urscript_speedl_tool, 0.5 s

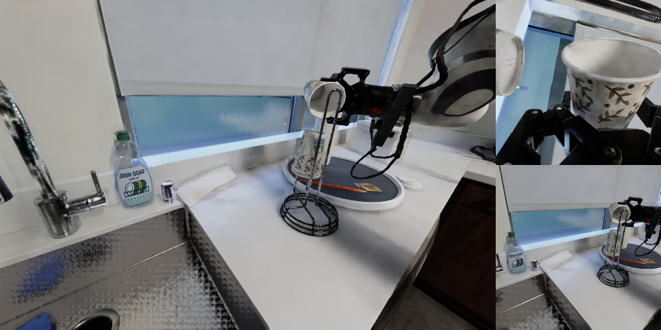R 190 18 523, -97 -5 25, -1 -98 -21, 72. Camera 352, 2 41 91, 100 -5 0

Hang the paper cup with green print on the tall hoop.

speedl(in_tool([0.000, 0.001, 0.000, 0.00, 0.00, 0.00]), a=5)
rq_move(37)
